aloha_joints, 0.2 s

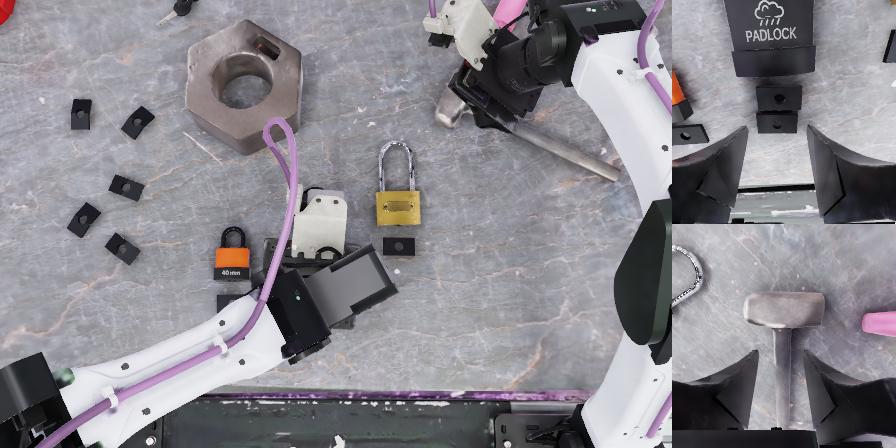R joints 8 124 96 -52 -22 -53, 427 -199 49, 11 40 -91, 90 -43 -8, 48. L joints -61 104 62 -37 -17 -56, 177 25 22, 33 -1 -94, -6 -100 -2, 59. Camera 142 -6 851, 15 0 -99, 1 -100 0
[-1.072, 1.818, 1.075, -0.652, -0.300, -0.977, 0.67, 0.145, 2.168, 1.683, -0.902, -0.383, -0.917, 0.54]

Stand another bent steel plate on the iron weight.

[-1.073, 1.814, 1.080, -0.659, -0.299, -0.974, 0.69, 0.145, 2.168, 1.683, -0.902, -0.383, -0.917, 0.54]
